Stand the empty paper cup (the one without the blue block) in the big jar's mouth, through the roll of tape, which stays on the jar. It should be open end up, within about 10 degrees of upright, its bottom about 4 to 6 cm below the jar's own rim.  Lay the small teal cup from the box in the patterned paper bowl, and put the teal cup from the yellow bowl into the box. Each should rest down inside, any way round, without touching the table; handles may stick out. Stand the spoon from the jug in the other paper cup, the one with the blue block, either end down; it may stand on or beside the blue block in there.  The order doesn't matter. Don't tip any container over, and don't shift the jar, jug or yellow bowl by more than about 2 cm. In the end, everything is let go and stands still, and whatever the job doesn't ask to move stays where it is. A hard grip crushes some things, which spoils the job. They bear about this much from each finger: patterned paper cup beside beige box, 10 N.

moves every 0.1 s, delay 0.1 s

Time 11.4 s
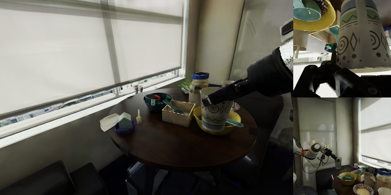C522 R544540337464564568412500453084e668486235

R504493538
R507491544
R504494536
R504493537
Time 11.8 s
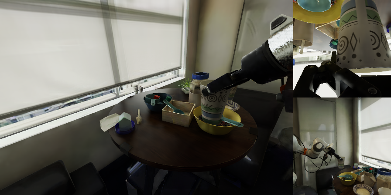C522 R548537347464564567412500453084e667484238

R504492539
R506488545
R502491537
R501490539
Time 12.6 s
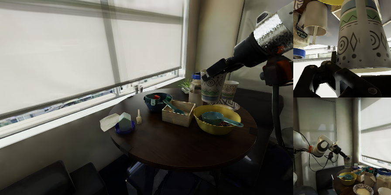C522 R556532367464564567412500453084e665480247

R501489543
R504487548
R501490540
R501490542
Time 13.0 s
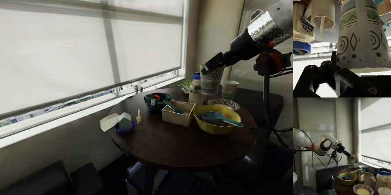C522 R559528377463564567412499453084e664477253

R502489544
R505487550
R502490541
R502490543
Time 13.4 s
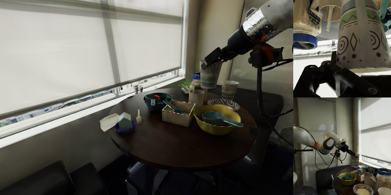C522 R563525387464564567412500453084e663475259

R502489545
R504487550
R501490541
R500491542
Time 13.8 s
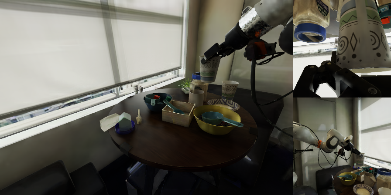C522 R566521398464564568412501453084e663474265

R500491543
R502489548
R500492539
R500495542
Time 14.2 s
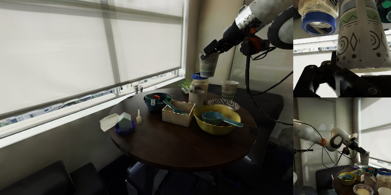C522 R570518408464564568412501453084e661473271

R500498544
R503498550
R500499541
R501503543
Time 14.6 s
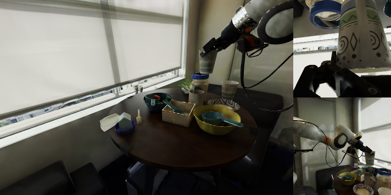C522 R574517419464564568412500453084e660472278

R500506542
R501507543
R501507541
R497505532
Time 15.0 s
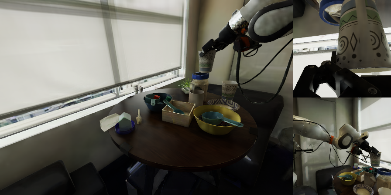C522 R577518428464565567412500452084e658472285

R495504528
R495503525
R496503525
R497503524
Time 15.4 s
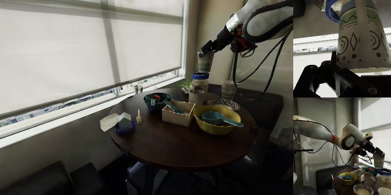C522 R578519434464565567412500452084e657473290

R496504523
R496504521
R496504520
R496504520
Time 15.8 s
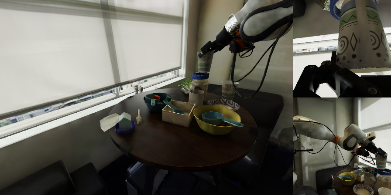C522 R579520438464565567412500452084e656473292

R496503518
R495502516
R494502514
R494502512
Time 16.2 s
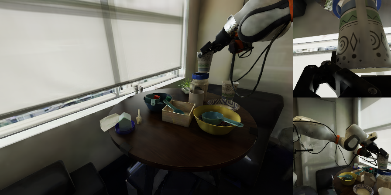C522 R580520440464565567412500452084e656473294

R494502511
R495502511
R495502510
R497501507
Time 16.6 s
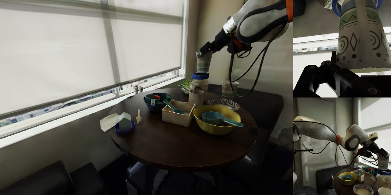C522 R579520441463565567412500452084e655474295

R498500504
hold
hold
R501499498
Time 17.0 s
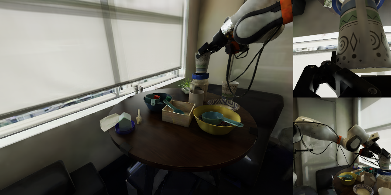C522 R578521443463564567412500452084e654474297

R501500498
R501500498
R501500498
R501500498
R501500498
R501500498
R501500498
R501503501
R500507504
R500511505
R500516505
R499519505
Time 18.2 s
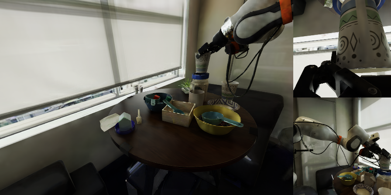C522 R578521443463564567412500452084e654474298

R499520504
R500521503
R500520502
R500523501
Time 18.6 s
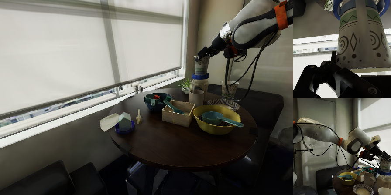C522 R578526444464565567412500452084e653475299

R500526500
R500527500
R500526500
R500523500
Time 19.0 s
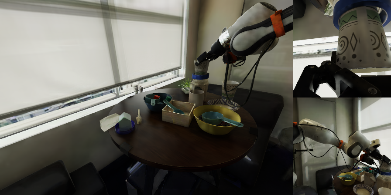C522 R578532444464565567412501452084e653475301

R500516499
R500513499
R500511499
R500512499
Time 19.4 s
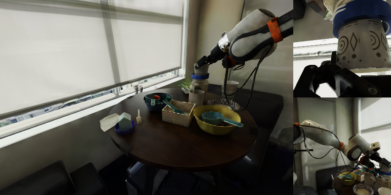C522 R578537444464565567412501452084e652475302

R500514499
R499515500
R499513500
R499509500
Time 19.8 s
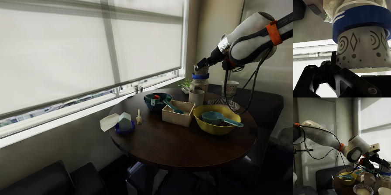C522 R578539444464565567412501452084e652476302

R499506500
R500504500500500501505
R500504500500500501505
R500504500
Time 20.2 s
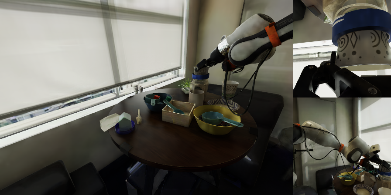C522 R578540444463565567412500452087e651476303

R499504499
R499503499
R499502499
hold
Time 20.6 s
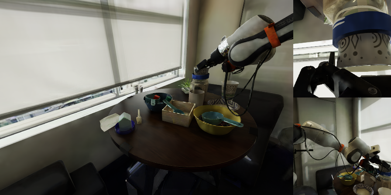C522 R578541444463564567412500452089e651476303

hold
hold
hold
hold
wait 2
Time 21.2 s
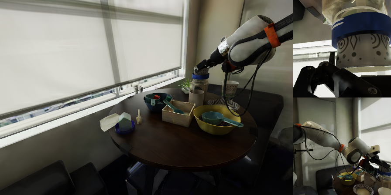C522 R578542444463564567412500452089e651476303

hold
R507498489
R514497477
R521495464
R526492454
R522492461
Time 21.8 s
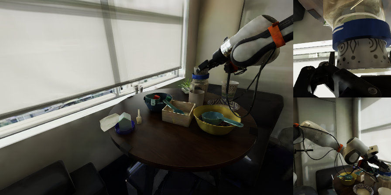C522 R581541439463564567412500452089e653475298

R517494456496499497460
R512497451491499494460
R509499454490499494460
R497502459489499493465
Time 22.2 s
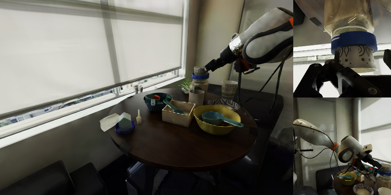C522 R583540427463568563413500450065e657473289

R485507465488500492476
R475512470487500492486
R479509481490501493500
R477507487491502494500
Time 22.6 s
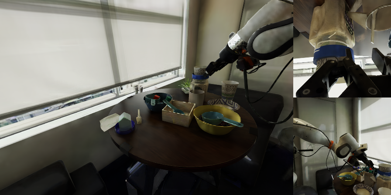C522 R577543417466576555415500447041e658472285

R474508490490502493500
R467511490489502492500
R472509495491502494500
R469509496491503494500
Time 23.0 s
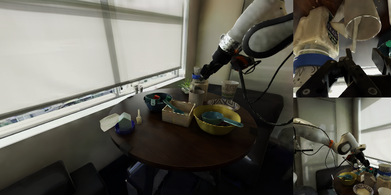C522 R568546411470583547416500446041e656473286

R468510494490503493500
R463511491489502492500
R468508494492502494500
R467508495492502493500
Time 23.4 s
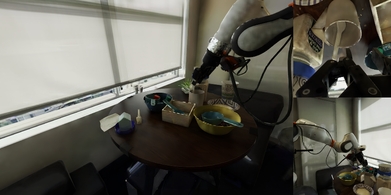C522 R558550406474588539417499445041e652473292

R467510494491502493500
R463511492490502492500
R469508496492503493500
R468508496492503493500
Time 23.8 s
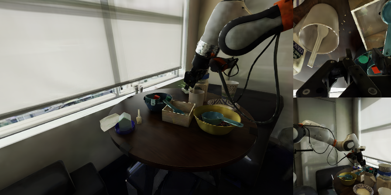C522 R547553400478593530418498443041e647475298

R468509496492503492500
R467509496492503492500
R469508497493503492500
R479505503495504494500
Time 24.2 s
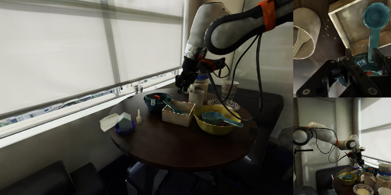C522 R537557395482596521418498442041e641478305

R484504505496504495500
R488502506497504495500
R489502504497504494500
R490501503498504494500
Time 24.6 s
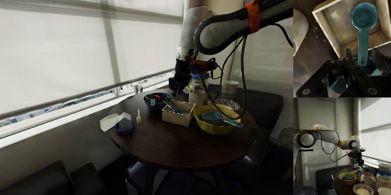C522 R531559393485598516419497442041e636482310

R491501504498504495500
R493501505499504495500
R495501506499504495500
R495501505499504495500
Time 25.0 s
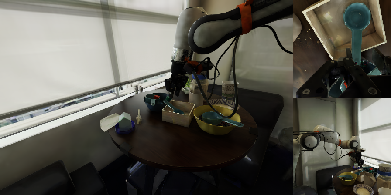C522 R527560392486598513419496441041e633484312

R496500505500504495500
R498500507500504496500
R501499508501505496500
R503498508501505496500
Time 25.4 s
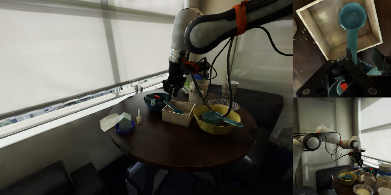C522 R525560391487599511419496441041e631485314

R504498508501505496500
R505498508502504496500
R503498507501503497500
R502499504501502498500
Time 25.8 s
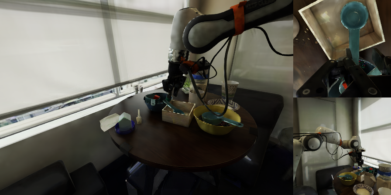C522 R526560392490599511418498443041e631486315

R501500503
hold
hold
hold
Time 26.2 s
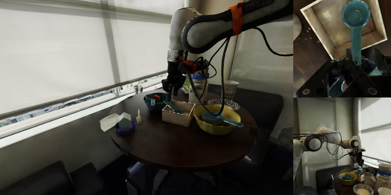C522 R526560393491599512417499444041e630487315

hold
hold
R501515498499500502500
R502529496499499504500
R501530496499499504500
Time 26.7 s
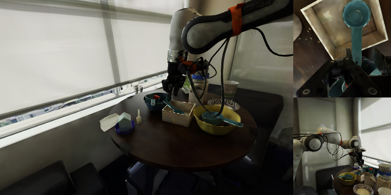C522 R526561393491599512417499444041e630487316

R502537495499499504500
R502539495499499503500
R502535496499500503500
R502530497499500503500
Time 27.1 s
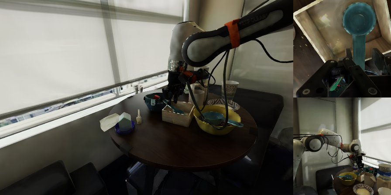C522 R526571393490599512417499444041e630487316

R502519498
R502510498
R502503498
R502501497
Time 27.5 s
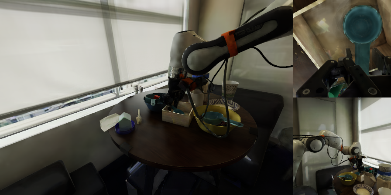C522 R526577393490599511417498444041e629488317

R502501497500500503460
R503501497500500502460
R504499496499500501463
R503497496499500501473
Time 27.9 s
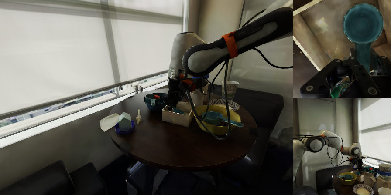C522 R526578393489599511417497444025e629488317

R502497496499500501478
R500498497500499500478
R500499498500499500478
hold
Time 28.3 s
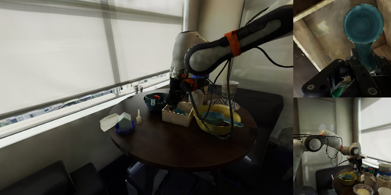C522 R527577392488599511417496444022e630487317

hold
hold
R499500502
R499489501
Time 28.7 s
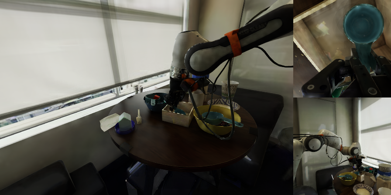C522 R527577392488599511417496444022e630487316

R498477501
R498459501
R499445500
R500443500
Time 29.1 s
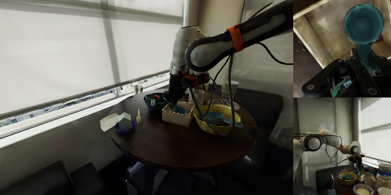C522 R526571392487598512417496444022e631486315

R500448500
R500467500
R499484500
R499496500
